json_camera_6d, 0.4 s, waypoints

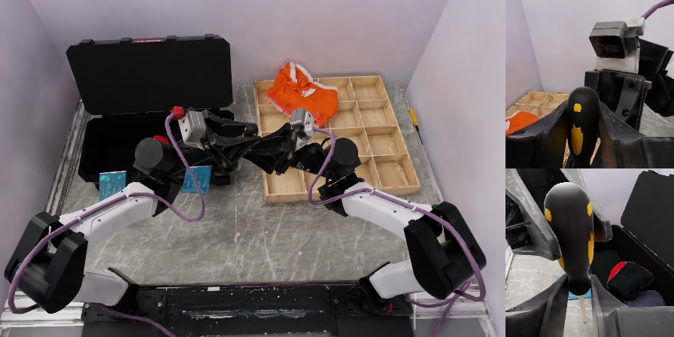R -10 -43 794, -95 -30 -11, 20 -83 52, 22. L -2 -74 742, 90 -41 -17, 30 84 -45, 29. Camera 949, 2 -52 -85
{"right": {"position": [-0.010, -0.043, 0.794], "rotation": [0.249, -0.475, -0.844, 0.200, -0.828, 0.525], "gripper": 0.022}, "left": {"position": [-0.002, -0.074, 0.742], "rotation": [-0.324, -0.355, -0.877, 0.300, 0.841, -0.451], "gripper": 0.029}}

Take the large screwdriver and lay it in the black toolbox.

{"right": {"position": [-0.010, -0.043, 0.795], "rotation": [0.249, -0.475, -0.844, 0.199, -0.827, 0.525], "gripper": 0.060}, "left": {"position": [-0.001, -0.074, 0.742], "rotation": [-0.323, -0.354, -0.878, 0.304, 0.839, -0.451], "gripper": 0.000}}
